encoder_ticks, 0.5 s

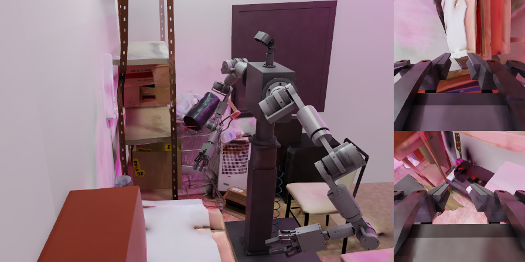R joints 90 -44 -145 -62 17 -22 40, 266 -485 -63, 49 53 -69, 63 -76 -13, 39. L joints 124 42 1 -57 92 105 -89, 106 690 164, 89 -25 -38, -36 10 -93, 31. Camera 514 1774 1060, -10 -93 -34, -99 11 0
3072,1546,402,1338,2241,1795,2500,39,3457,2522,2054,1397,3097,3238,1033,31

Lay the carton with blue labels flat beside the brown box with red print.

3121,1418,390,1329,2189,2130,2193,40,3457,2522,2054,1397,3097,3238,1033,32
